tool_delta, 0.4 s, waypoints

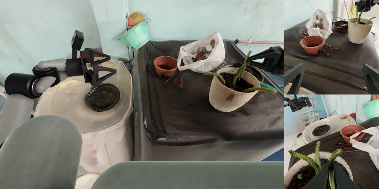R 385 278 441, -94 18 28, 31 16 94, 7. L -114 276 418, 92 14 36, 36 0 -93, 89. Base. Camera 471, 0 72 70, 100 1 0

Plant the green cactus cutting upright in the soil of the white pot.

R475500504502498503497 L500500500500500500499 B500500500
